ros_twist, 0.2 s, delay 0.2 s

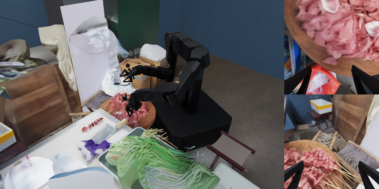R 445 -233 206, 94 1 -35, 1 -100 0, 99. L 476 127 109, 11 -13 -99, -82 -57 -2, 75. Camera 843 1303 1116, -29 -77 -56, -94 35 0

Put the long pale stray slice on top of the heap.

right_twist: {linear: {x: 0.000, y: 0.000, z: 0.000}, angular: {x: 0.00, y: 0.00, z: 0.00}}
right_gripper: {position: 0.099}
left_twist: {linear: {x: -0.027, y: 0.048, z: -0.066}, angular: {x: 0.08, y: 0.11, z: -0.29}}
left_gripper: {position: 0.076}
